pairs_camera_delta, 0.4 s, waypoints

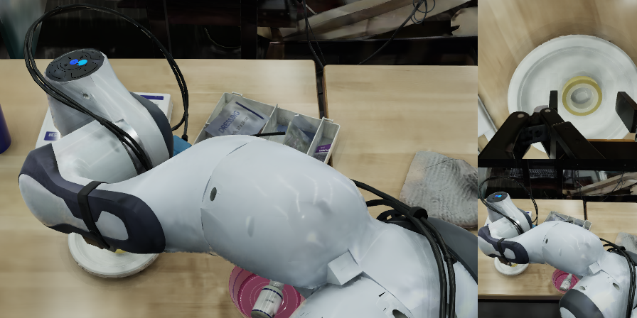R -184 110 1015, 2 65 76, -39 70 -59, 62. Camera 900, -1 -64 -77

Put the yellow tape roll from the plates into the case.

position x=-4 y=+12 z=+18 rotation rx=+0.9 ry=-0.5 rz=+0.4 grip=-1
